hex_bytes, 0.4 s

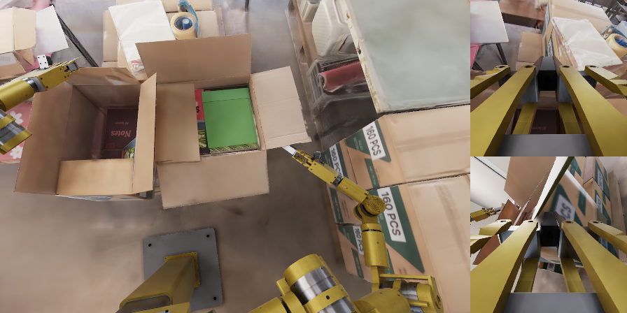R 256 846 278, -74 24 63, 53 79 31, 0. L -482 716 516, 9 60 80, 97 -23 7, 0. Camera 1139, 7 96 26, 100 -8 0

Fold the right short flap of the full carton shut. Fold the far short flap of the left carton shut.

8536E780E7E37F27FFFFF74D7F2752800800800FFF
